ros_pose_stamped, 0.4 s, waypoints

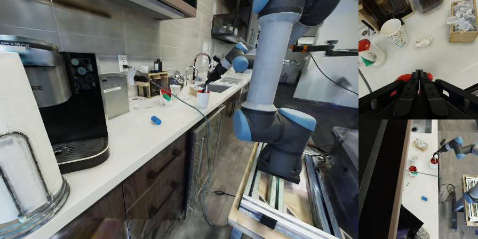R 487 -370 171, 65 -6 -76, -38 -89 -25, 2. Camera 108 650 334, 46 -79 -40, -85 -52 5
pose: {position: {x: 0.4868, y: -0.3695, z: 0.1709}, orientation: {x: -0.910, y: 0.229, z: -0.342, w: 0.054}}
gripper: {position: 0.0020}

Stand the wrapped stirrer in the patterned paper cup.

pose: {position: {x: 0.4881, y: -0.3693, z: 0.2509}, orientation: {x: -0.910, y: 0.228, z: -0.342, w: 0.054}}
gripper: {position: 0.0003}
